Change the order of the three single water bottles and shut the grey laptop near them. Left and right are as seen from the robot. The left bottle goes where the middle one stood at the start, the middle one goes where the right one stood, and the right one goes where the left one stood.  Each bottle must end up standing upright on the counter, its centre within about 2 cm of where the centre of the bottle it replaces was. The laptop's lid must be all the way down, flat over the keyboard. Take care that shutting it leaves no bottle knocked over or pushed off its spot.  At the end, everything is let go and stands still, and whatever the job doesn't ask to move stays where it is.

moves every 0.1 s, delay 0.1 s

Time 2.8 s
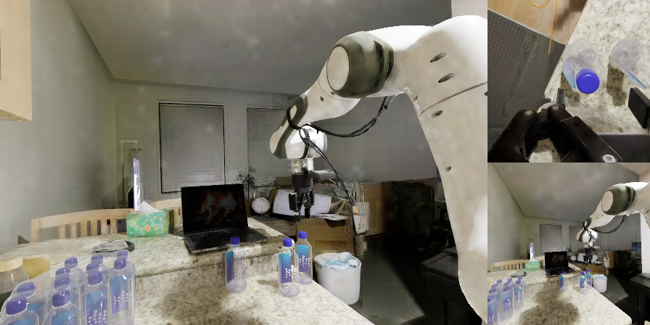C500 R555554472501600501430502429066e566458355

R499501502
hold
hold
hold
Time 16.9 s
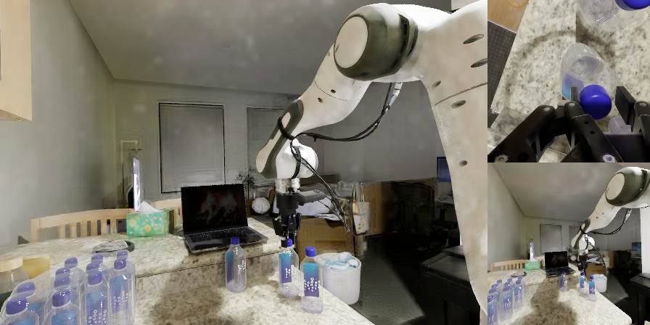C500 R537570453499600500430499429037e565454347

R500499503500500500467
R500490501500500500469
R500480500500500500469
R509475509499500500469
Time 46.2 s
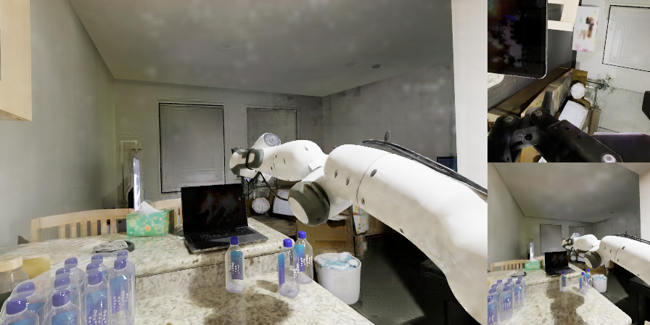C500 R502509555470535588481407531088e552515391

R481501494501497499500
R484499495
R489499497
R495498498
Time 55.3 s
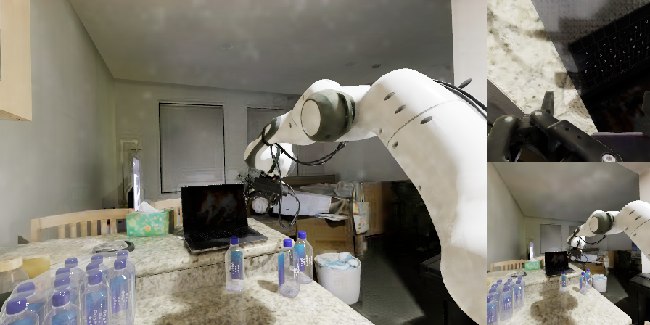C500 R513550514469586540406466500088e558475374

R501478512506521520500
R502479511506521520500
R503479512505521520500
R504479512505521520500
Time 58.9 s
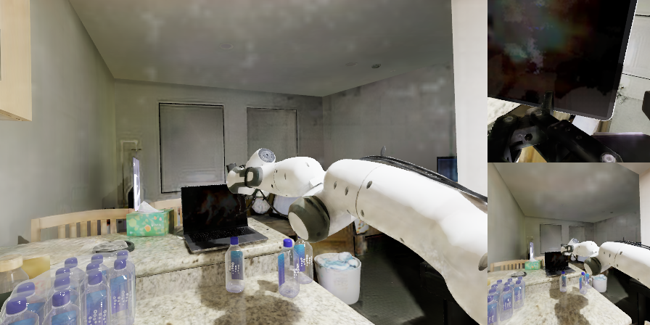C500 R495528554468542585477409536088e552525392

hold
hold
hold
hold
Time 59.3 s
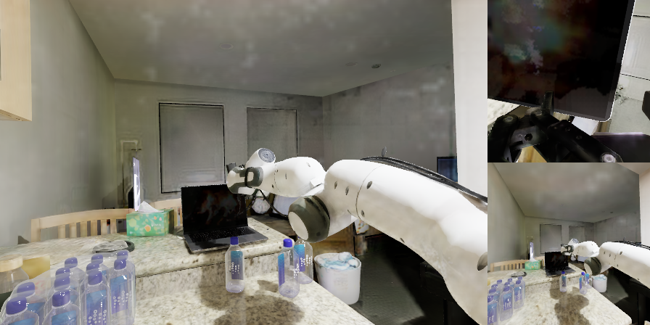C500 R495528553467542585477409536088e552525393

hold
hold
R501508500498500499500
R501515500497500499500
R501520500496501499500
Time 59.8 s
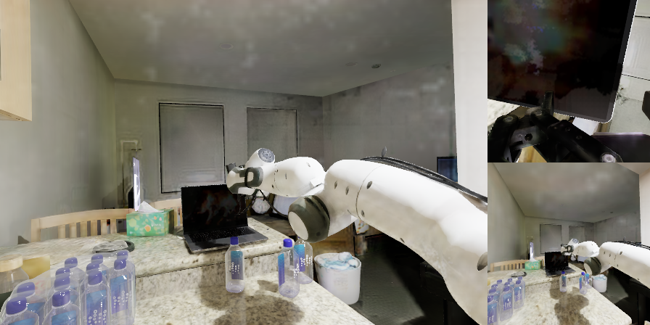C500 R495529553467542585477410536088e552526393

R502522500496501498500
R502517500497501499500
R502514500497500499500
R502513500
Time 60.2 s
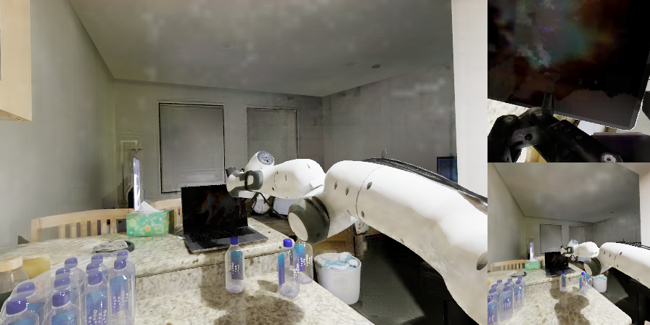C500 R495535553468546583476411539088e552526392

R502509500
R502509500498500499500
R502511500
R502514500
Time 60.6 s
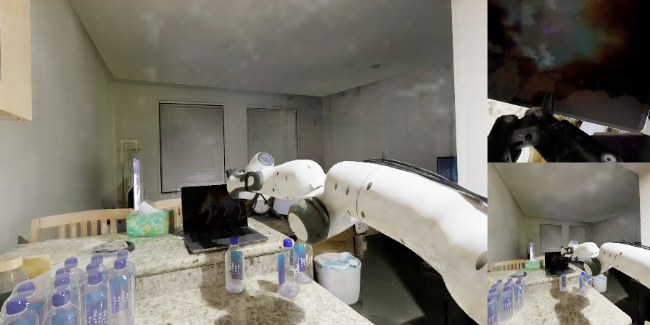C500 R495536553468547583476412540089e552527393

R502517499497500498500
R502520499496500498500
R502520499496500498500
R502520499496500498500
R502520499496500498500
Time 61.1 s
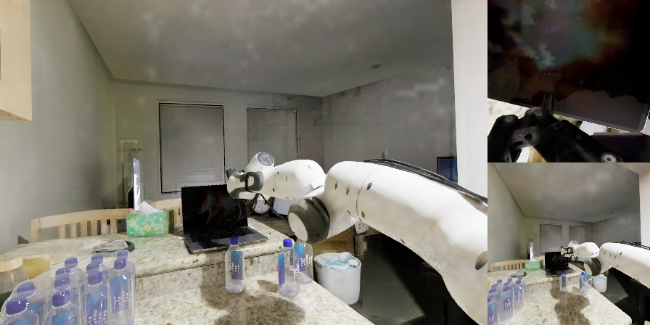C500 R495536553469547583476412540089e552527393

R502520499496500498500
R502520499496500498500
R502520499496500498500
R502520499496500498500
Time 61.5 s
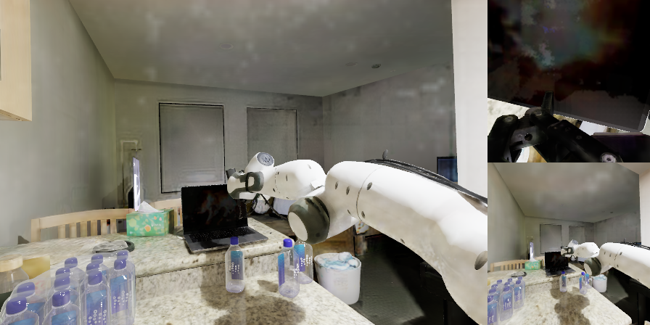C500 R495536553469547583476412540089e552527393

R502520499496500498500
R502520499496500498500
R503520497495500498500
R503519495494500498500
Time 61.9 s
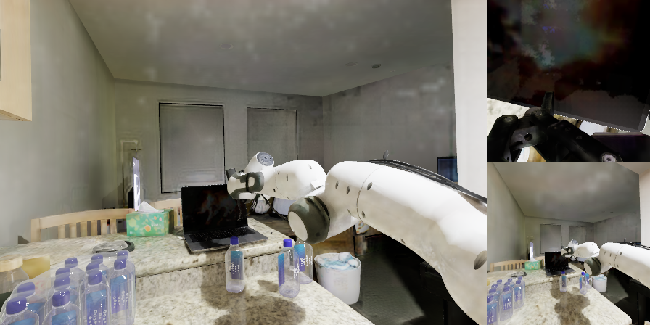C500 R495536553469547583476412541089e552526393

R504519493493500497500
R505518490492500497500
R506518488490499496500
R507517486490499496500
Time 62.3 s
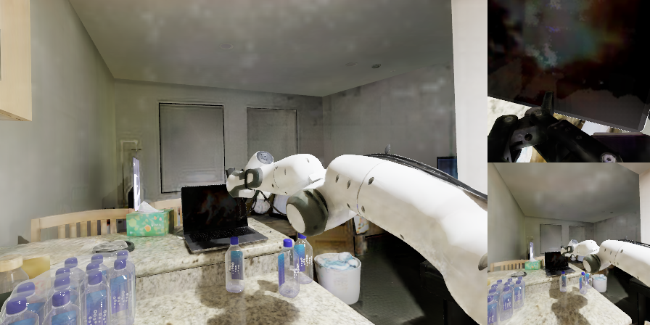C500 R495536552470549582475413543089e551522392

R508517483489499495500
R509516480488499495500
R510515477486499495500
R511515475486499495500
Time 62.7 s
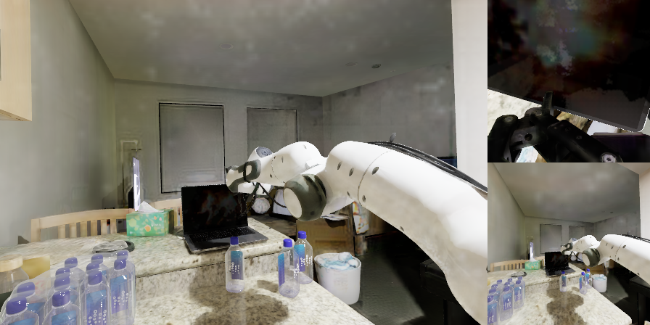C500 R496536550471554579473416547089e549513390

R514515471487498494500
R515515468490498493500
R520515464492494489500
R524515459493490486500
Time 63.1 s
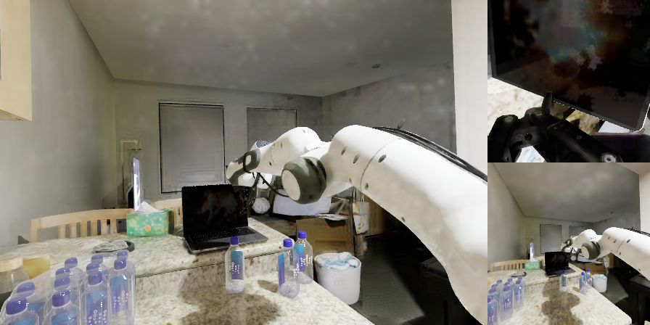C500 R498535546472560575469421553089e549503387

R527517455494486482500
R530519451494484480500
R531523449495483479500
R532526448495482478500
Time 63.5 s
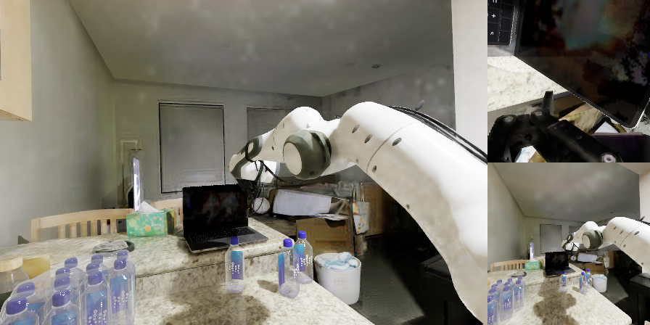C500 R503534539474566571451428549089e549490381

R531529449494481478500
R530532449493480478500
R529534451492480478500
R528534453491480478500
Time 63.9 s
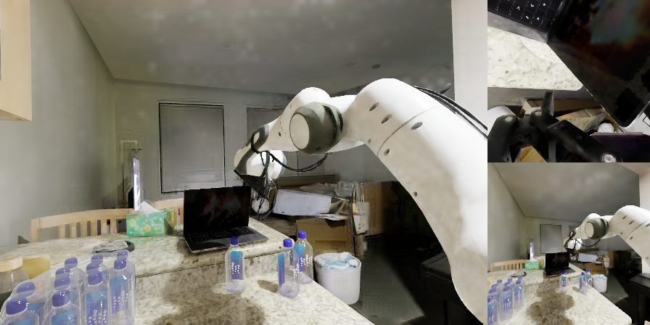C500 R509536529476572565430441540089e552479375

R527530458492479480500
R525525462492479481500
R524522466493478482500
R522521469494478483500
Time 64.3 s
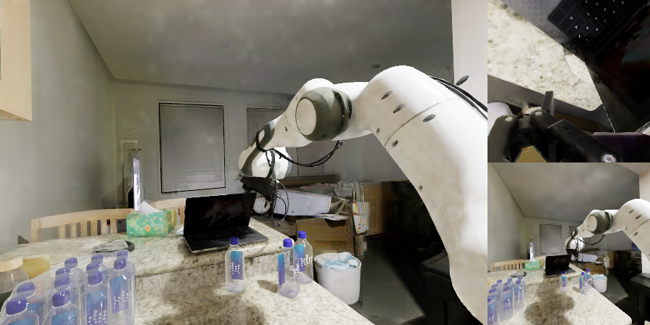C500 R514545519480582554413460528089e555474371

R520521472494478484500
R519523475494478485500
R517524478493477485500
R516525481493477486500
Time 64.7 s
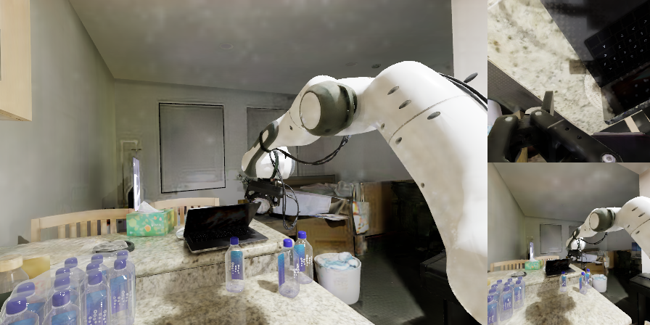C500 R518553512484588545403477511089e557472371

R514526485494477487500
R513528490494477487500
R511531495494476488500
R509533499494476488500
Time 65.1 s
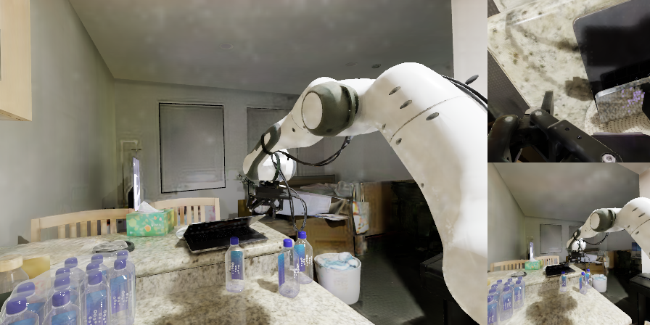C500 R520561506487593534401490490088e558473372

R507534505494478490500
R505533508494482492500
R504525511495487494500
R504522512498492497500
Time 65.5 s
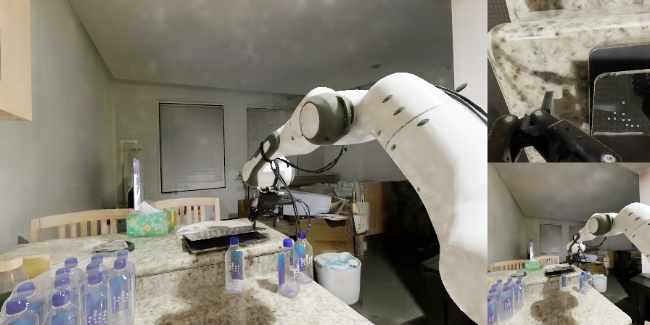C500 R521571503491597524405498470088e557477376

R504518512500495499500
R505515511501497500500
R505512511
R504507511
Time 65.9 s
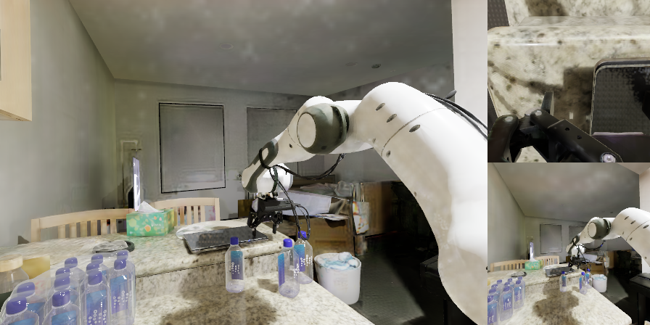C500 R521578503492598520406500466088e557481378

R504506512
R504509511
R504511511
R504514511
R504516511
R504516511
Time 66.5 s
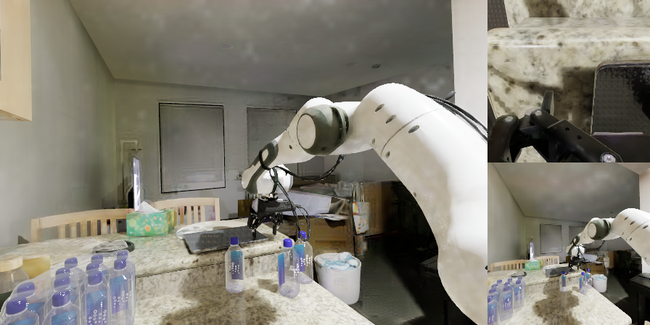C500 R521578503492598520406500466089e557482379

R504515511
R504515511
R504514511
R504514511
R504514511
R504514511
R504514511
R504501511
R504487511
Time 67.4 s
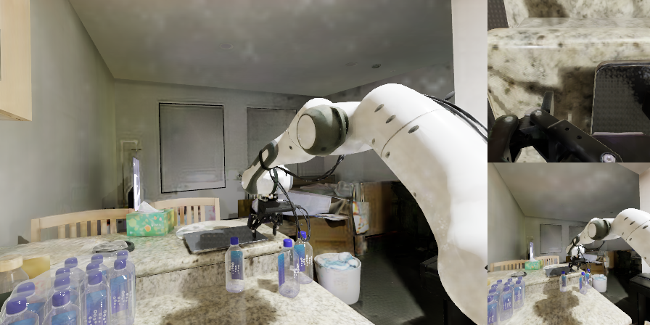C500 R521579503492598520406500466089e557482379

R505469509
R507452505
R511438495
R515429486
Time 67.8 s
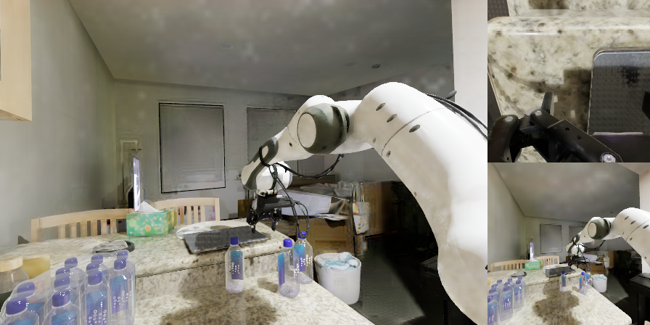C500 R520572504492597522406500465088e557480378

R519427478
R521430472
R521442471
R519453473
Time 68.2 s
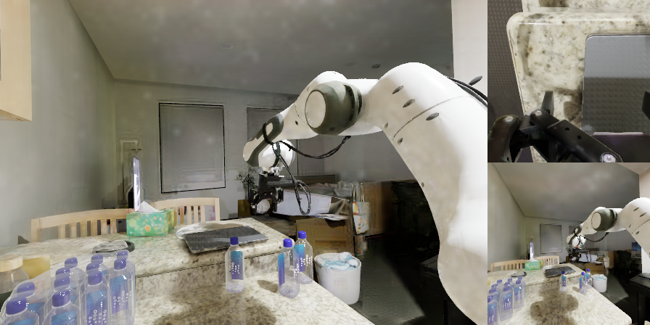C500 R523551500491597522406500465088e560472371

R515472480
R511487487
R509497493
R508501496
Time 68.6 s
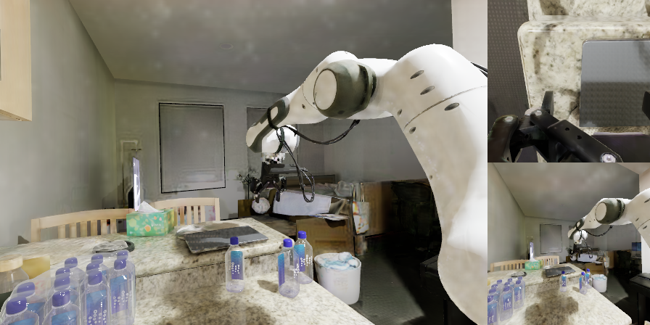C500 R525542495491597522406499465088e562466365

R508500498
R506497500
R503495501
R501495501
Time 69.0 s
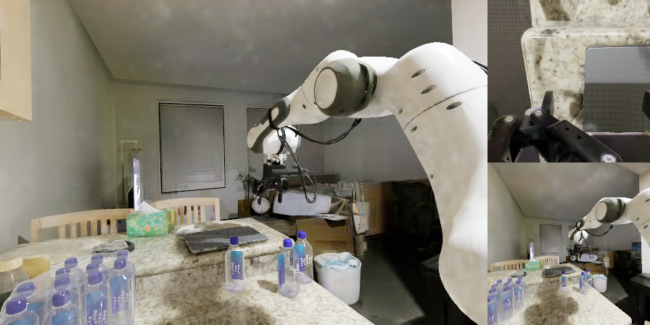C500 R527543494492597521406500465088e563465365

R499497501
hold
R499501501
R499502501
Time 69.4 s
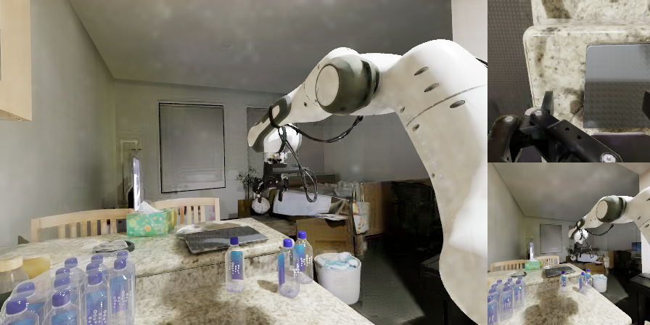C500 R527542494492597522406500465088e563464364

R499501501
hold
hold
hold
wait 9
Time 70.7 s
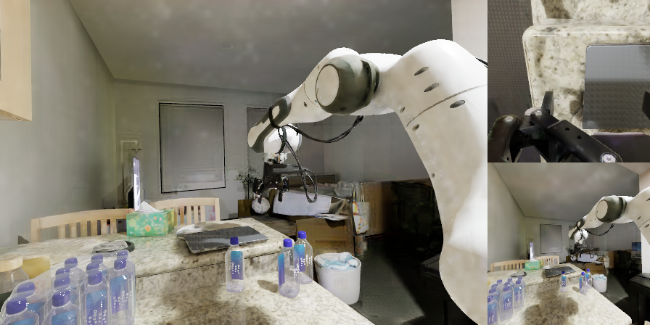C500 R527542494492597522406500465088e563464364

hold
hold
hold
hold
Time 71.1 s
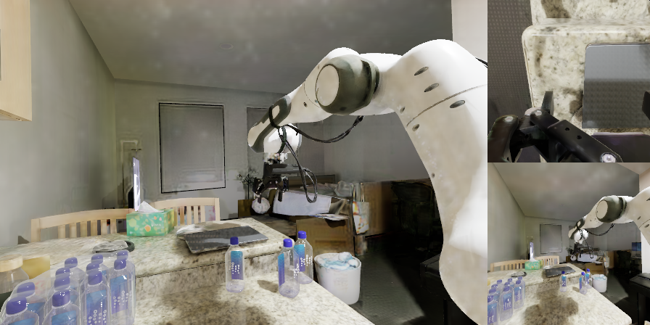C500 R527542494491597522406500465088e563464364

hold
hold
hold
hold
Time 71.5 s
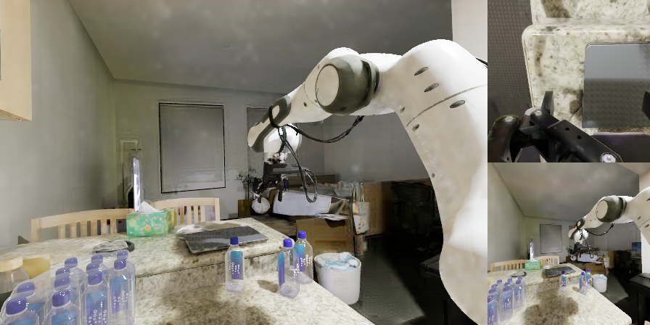C500 R527542494491597522406500465088e563464364

hold
hold
hold
hold
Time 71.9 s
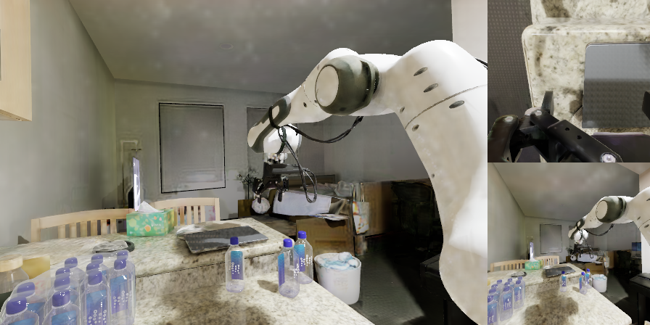C500 R526542494491597522406500465088e563464364

done
